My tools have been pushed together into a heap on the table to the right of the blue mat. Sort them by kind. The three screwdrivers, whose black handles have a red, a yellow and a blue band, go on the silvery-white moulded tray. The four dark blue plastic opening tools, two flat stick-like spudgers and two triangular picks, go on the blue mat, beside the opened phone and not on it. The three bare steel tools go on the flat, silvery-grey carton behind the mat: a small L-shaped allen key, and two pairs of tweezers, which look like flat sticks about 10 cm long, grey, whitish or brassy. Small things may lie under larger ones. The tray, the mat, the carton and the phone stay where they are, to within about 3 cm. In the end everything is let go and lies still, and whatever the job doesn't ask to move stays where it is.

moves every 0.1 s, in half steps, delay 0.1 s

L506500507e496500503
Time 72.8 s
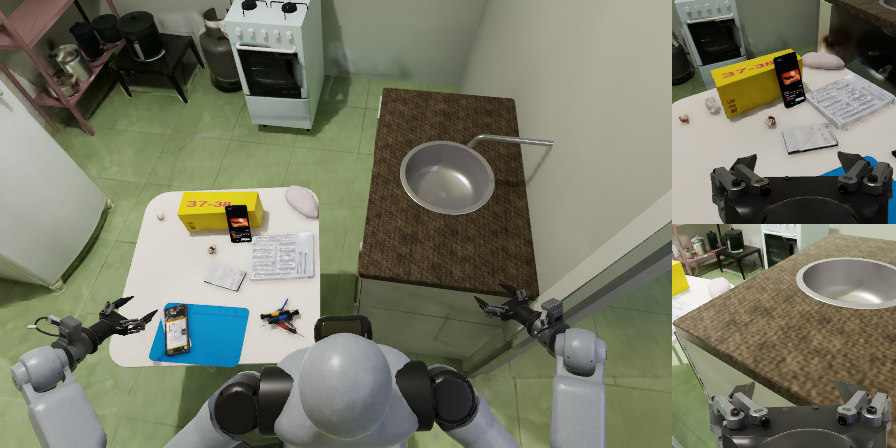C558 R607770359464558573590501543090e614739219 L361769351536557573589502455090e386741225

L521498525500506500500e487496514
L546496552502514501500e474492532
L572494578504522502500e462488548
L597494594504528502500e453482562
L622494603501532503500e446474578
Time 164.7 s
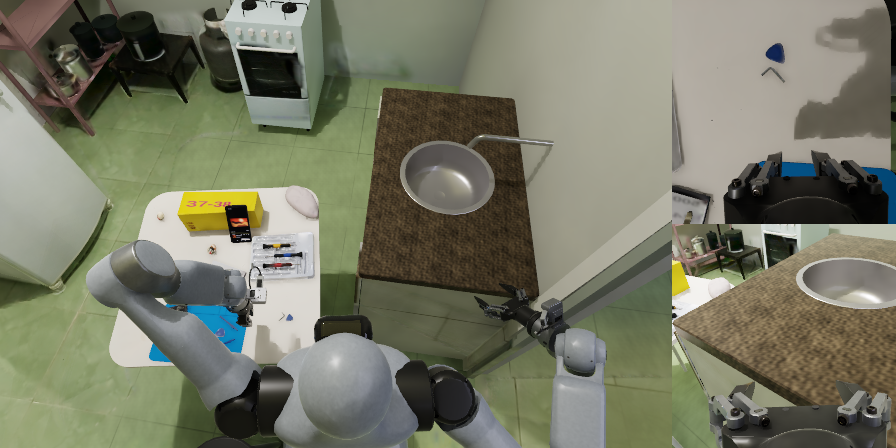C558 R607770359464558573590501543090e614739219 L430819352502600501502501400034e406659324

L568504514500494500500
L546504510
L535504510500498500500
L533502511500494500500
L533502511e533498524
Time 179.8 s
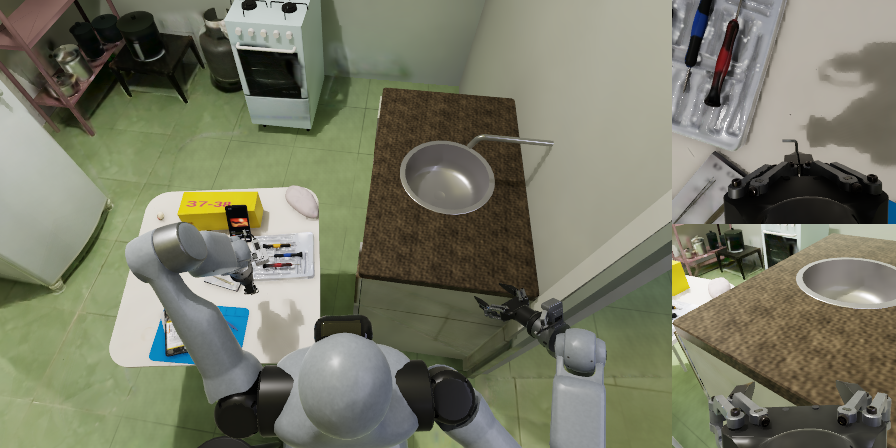C558 R607770359464558573590501543090e614739219 L427817376502600500535500406002e419660334

L454498538502520501499
L454500536500522500499
L449500543500532500499
L442500548502534501499
L449502543502532501499
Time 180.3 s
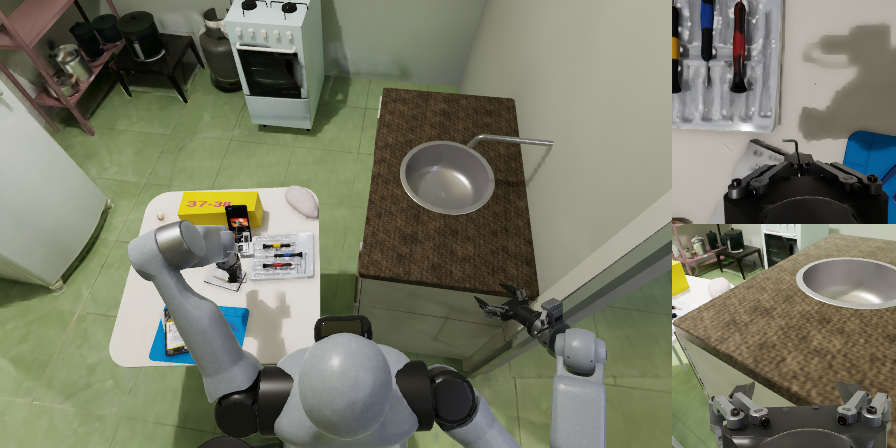C558 R607770359464558573590501543090e614739219 L414817386502600500509500400002e418664337

L468502525500520500499
L476512518500518500499
L479520517500522500499
L479522517500520500499
L488520512500510500499
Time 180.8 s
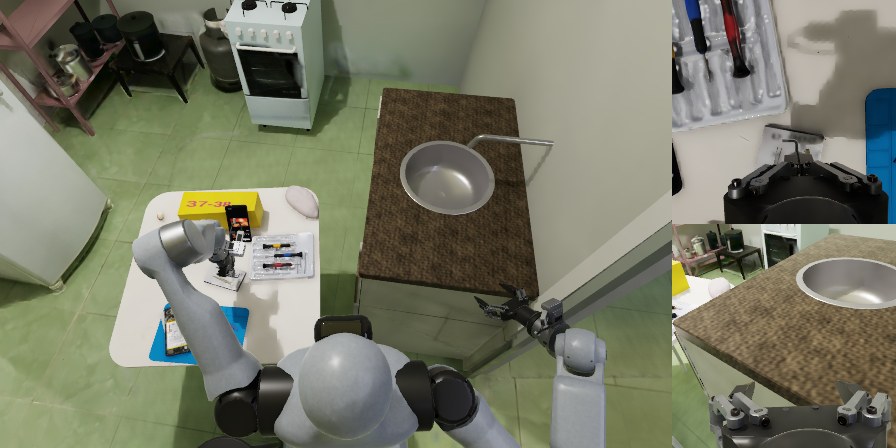C558 R607770359464558573590501543090e614739219 L407820392502600500486500401002e416669340

L495518506
L499516502
L501514503
L501512503
L501512503
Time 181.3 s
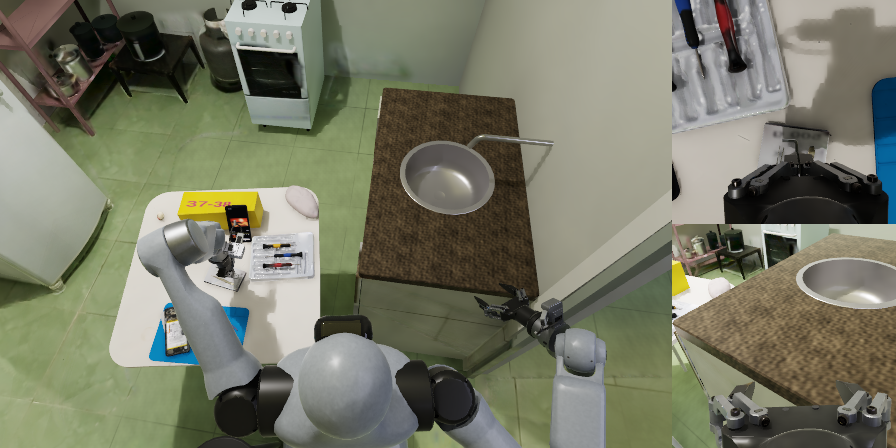C558 R607770359464558573590501543090e614739219 L406824392502600500485500401002e416672343

L501512503
L501510503
L499506502500500500514
L501502503500500500511
L501500503501500498509
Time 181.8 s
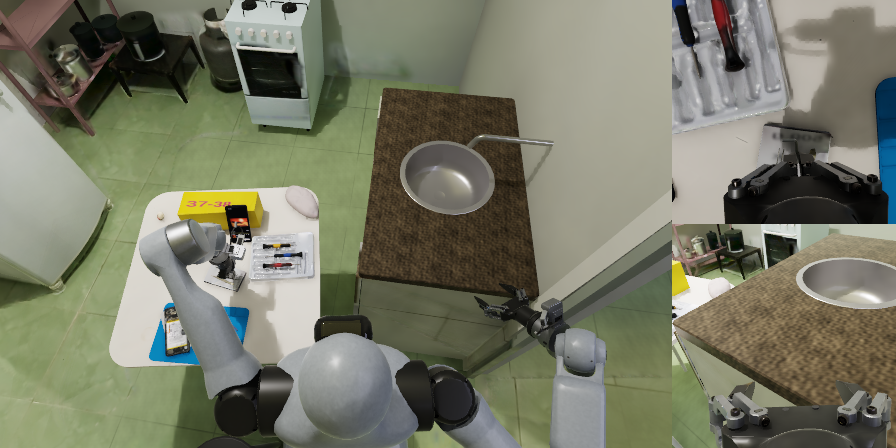C558 R607770359464558573590501543090e614739219 L406826392502600500485500401007e416673344

hold
hold
hold
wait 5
L500476500
L500452500
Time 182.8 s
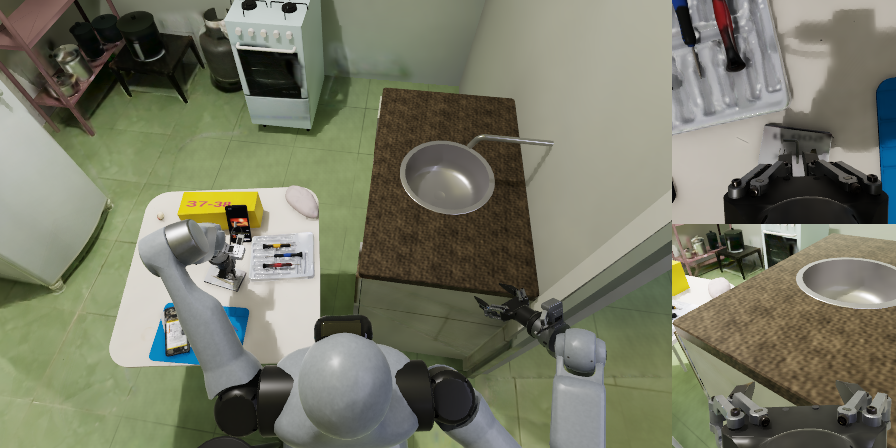C558 R607770359464558573590501543090e614739219 L406824392503600500485500401012e416671342

L498422499501500503540
L499406497499500502540
L502398501500500500540
L499400502500500500540
L499414497500500500537
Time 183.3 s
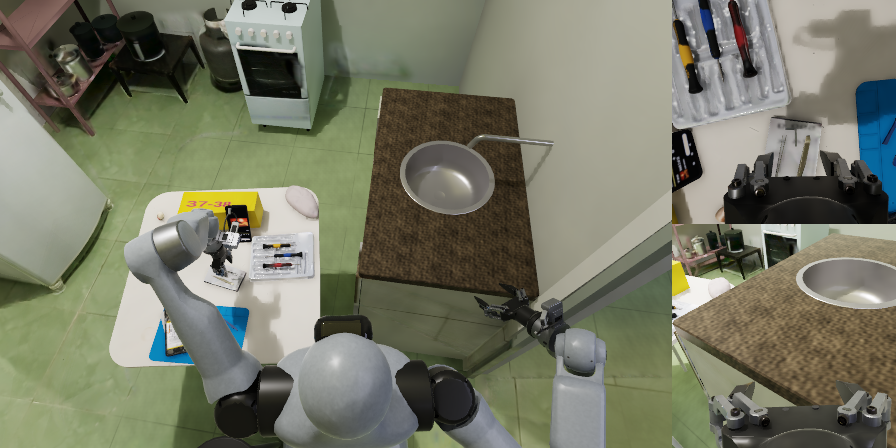C558 R607770359464558573590501543090e614739219 L406805393502600500485500401059e417661334

L498428499502500501524
L499462497500498500510
L501488498
L500502496
L500502496
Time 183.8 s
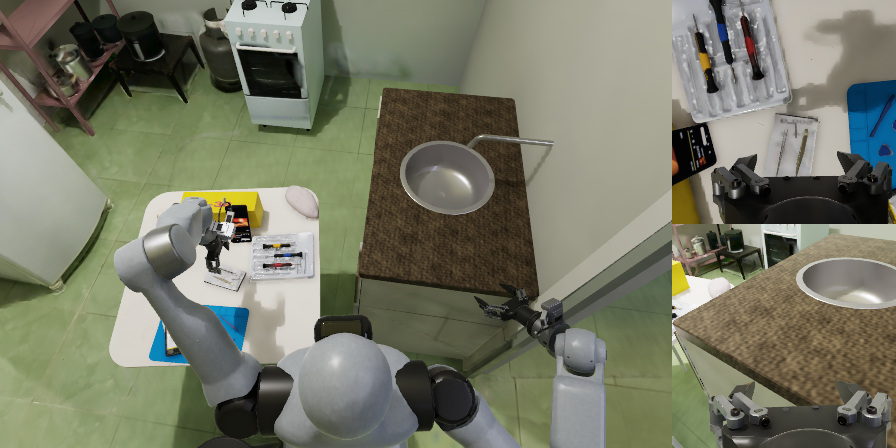C558 R607770359464558573590501543090e614739219 L406793393502600501486501401089e418654328

L500502496
hold
hold
hold
hold
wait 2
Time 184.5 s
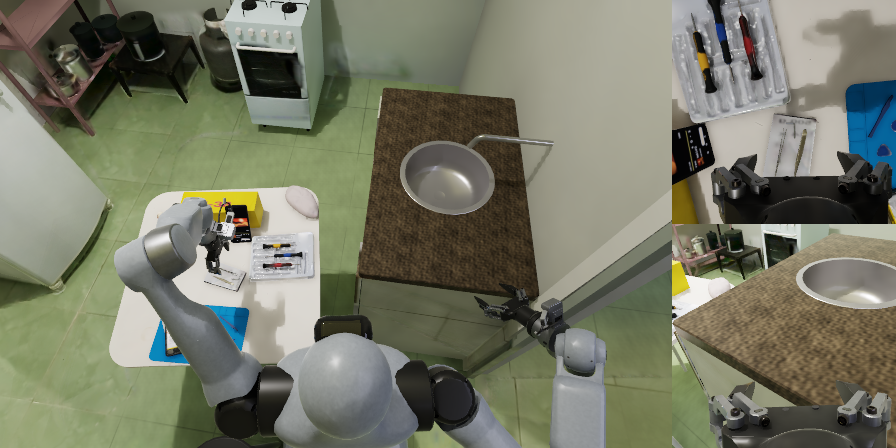C558 R607770359464558573590501543090e614739219 L406793392502600500486501401089e419654328

hold
hold
hold
hold
hold
